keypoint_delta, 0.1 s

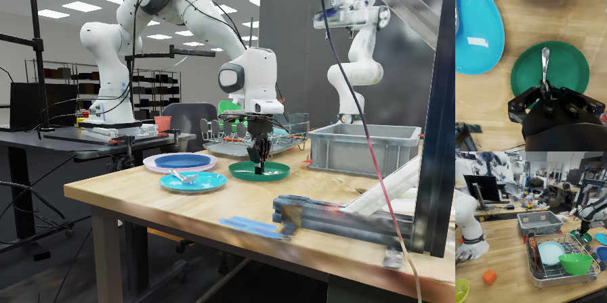R 94 221 915, 0 100 0, 47 0 88, 8. Camera 237, 0 18 98, 100 0 0

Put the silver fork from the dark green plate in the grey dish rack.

R499463506502500508494500495
